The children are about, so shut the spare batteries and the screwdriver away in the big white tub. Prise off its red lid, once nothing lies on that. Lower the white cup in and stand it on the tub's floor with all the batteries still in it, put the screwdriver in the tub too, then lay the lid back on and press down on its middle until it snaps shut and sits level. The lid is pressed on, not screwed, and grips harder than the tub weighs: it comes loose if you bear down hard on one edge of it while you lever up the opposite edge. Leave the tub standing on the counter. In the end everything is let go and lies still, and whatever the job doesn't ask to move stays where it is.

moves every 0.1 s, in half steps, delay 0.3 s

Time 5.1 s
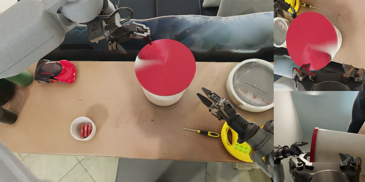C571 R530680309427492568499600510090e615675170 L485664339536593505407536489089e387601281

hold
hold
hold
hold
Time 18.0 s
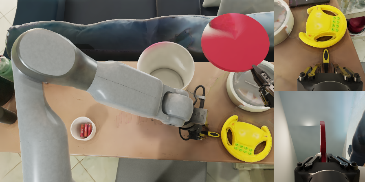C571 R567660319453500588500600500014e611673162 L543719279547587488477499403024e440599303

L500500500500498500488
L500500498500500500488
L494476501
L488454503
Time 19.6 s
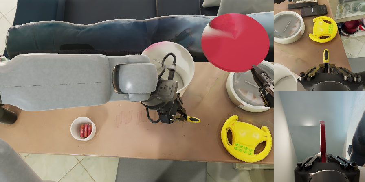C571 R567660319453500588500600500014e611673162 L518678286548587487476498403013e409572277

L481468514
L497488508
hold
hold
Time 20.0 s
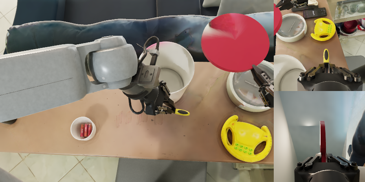C571 R567660319453500588500600500014e611673162 L510665289548587487476499403013e402565265

L502500522504494504490e516488497
L507500574515480511490e555460491
L510494632528466519490e600432478
L505480664536460523490e627426466
L499466659538462521490e621438460
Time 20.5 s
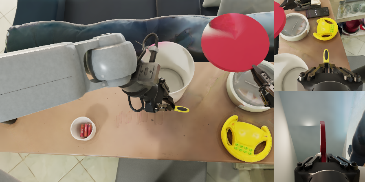C571 R567660319453500588500600500014e611673162 L510664293546588491480501402013e405563263

L493468613529474513490e581462468
L497482549513490505490e535486485
L497494512
hold
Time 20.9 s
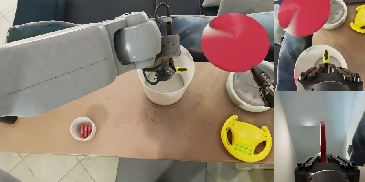C571 R567660319453500588500600500014e611673162 L511661321532592522503522403013e426551258

hold
hold
hold
hold
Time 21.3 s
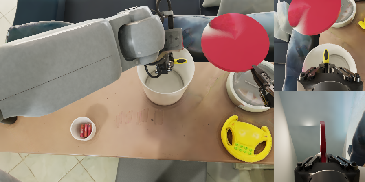C571 R567660319453500588500600500014e611673162 L511659325530592526506525403013e429550257

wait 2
L503512506e505504512
L504546520494502501490e508522545
L505594532488504501490e512548589
L505634536484504502490e515572617
L503662532482504500490e516594625
L498674520480504500490e515608619
L491672509482504502490e512612603
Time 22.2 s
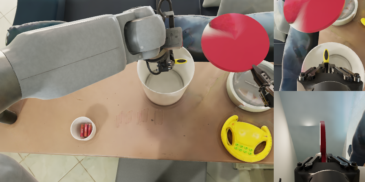C571 R567660319453500588500600500014e611673162 L512672329530593521503521402013e431556268

L492642499486502501490e507596576
L493590495490500499490e504564544
L498536498e500526518
L498508502
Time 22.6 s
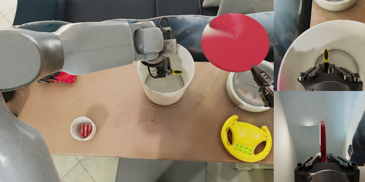C571 R567660319453500588500600500014e611673162 L511705333530595509500509400013e434575289

hold
hold
hold
L500512500
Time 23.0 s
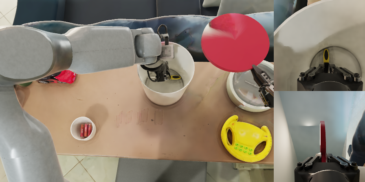C571 R567660319453500588500600500014e611673162 L511713333531595506500506400013e435582294

L500522500
L500518498500500500514
L498508500500500502511
L500502500500500502509
Le494506503
Le492506503
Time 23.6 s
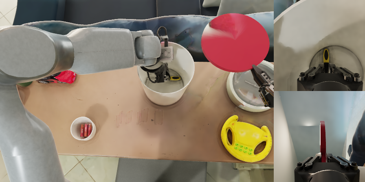C571 R567660319453500588500600500014e611673162 L511715333531595506500506400014e435583295

hold
hold
L496478498
L494456499
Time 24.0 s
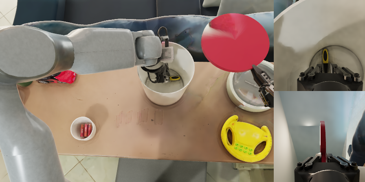C571 R567660319453500588500600500014e611673162 L511715333530595506500506400023e435583295

L492428499
L487414495
L490402497
L492400499
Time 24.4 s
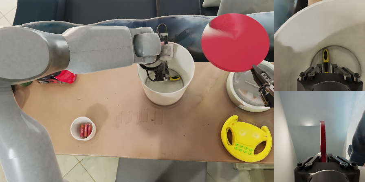C571 R567660319453500588500600500014e611673162 L510710333530595506500506400023e433580293

L500398502500502498505
L504398504500500498505
L507400511502500500508e510452453
L511402511502500500505e518452452
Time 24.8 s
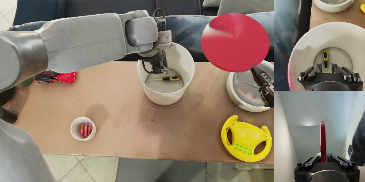C571 R567660319453500588500600500014e611673162 L508691332530595505500505400024e429570284

L507420511504500502506
L503436510
L483454494500500502500
L466462485498500504500
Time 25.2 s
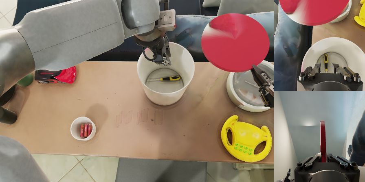C571 R567660319453500588500600500014e611673162 L509671333531595505499505400031e429561276

L443460471497500506500e483468449
L430452462497500508500e480464436
L424446463497500508500
L424446463497500508500
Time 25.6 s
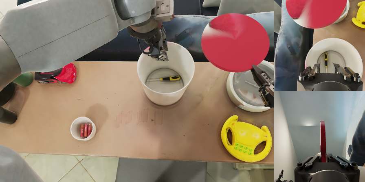C571 R567660319453500588500600500014e611673162 L505662331529596504499505400034e428557269

L437456468497500508500
L451464474497500506500e497478450
L473484487e505486469
L490496497
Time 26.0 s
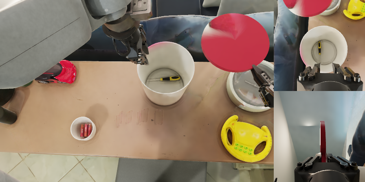C571 R567660319453500588500600500014e611673162 L491651323523597502498502400034e423551257

L498502496
L500502496
L500502496
hold
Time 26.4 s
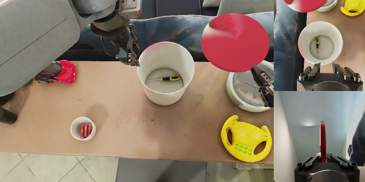C571 R567660319453500588500600500014e611673162 L486648321521598501498501400034e423549252

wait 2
L464522499500498504500e486504497
L377582494500492516500e451514497
L286650464494490527500e413530494
L256696405485494530500e393544492
L362626417485498515500e435528494
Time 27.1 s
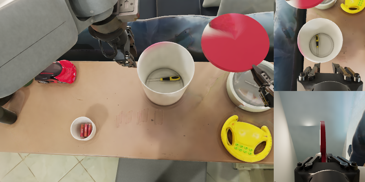C571 R567660319453500588500600500014e611673162 L484649321520598501498501400034e422549252

L399616389485504509500e439532492
L398622377487510507500e428540487
L429608368480506502500e439536492
L480542442492504499500e478514496
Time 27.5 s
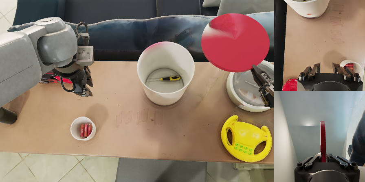C571 R567660319453500588500600500014e611673162 L442681309501600497502497400034e404556251

L499508488
hold
hold
hold
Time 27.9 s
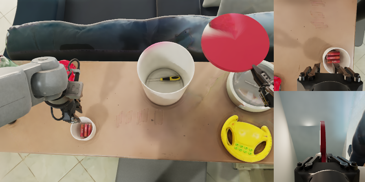C571 R567660319453500588500600500014e611673162 L431696292499599489498489401034e395561249

L500512502
L500524502
L500530498
L502524500e522496524
L502524500500500500492e527494528
L496528500500500502492
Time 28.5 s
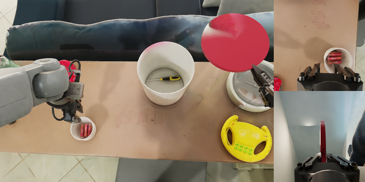C571 R567660319453500588500600500014e611673162 L431699292499599489498489401034e395562251

L498532498498500500494
L500526498
L502512502500500500474e511500515
L502502502500500500474e513494507
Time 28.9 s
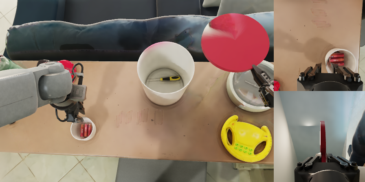C571 R567660319453500588500600500014e611673162 L431704292499599490497490401027e398562256

L498500500500500500484
hold
hold
hold
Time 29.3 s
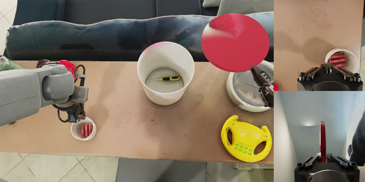C571 R567660319453500588500600500014e611673162 L431707292499599490497490401004e399563258

L500476500
L502452502
L521424514502504500497
L536412521504506500497
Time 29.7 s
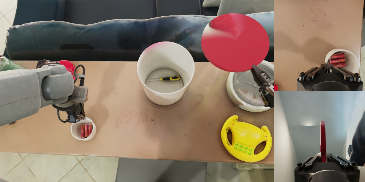C571 R567660319453500588500600500014e611673162 L431706292499599489497489401004e400562257

L554408535506510499497
L562412538506512499497e544466472
L566412542508514499497
L566412540508514497497
